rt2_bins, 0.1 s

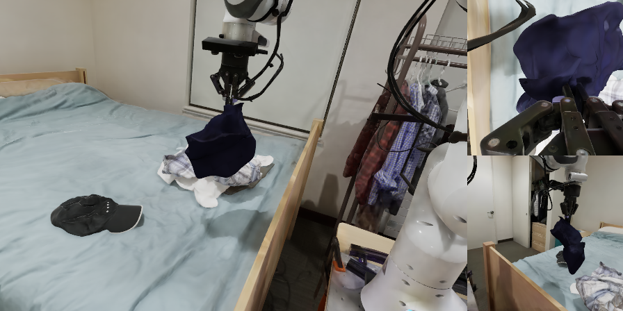R 534 -155 513, -1 4 -100, 99 13 0, 9. Camera 219 529 695, 35 -84 -41, -90 -43 11

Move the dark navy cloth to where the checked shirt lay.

0 129 139 127 128 128 132 255
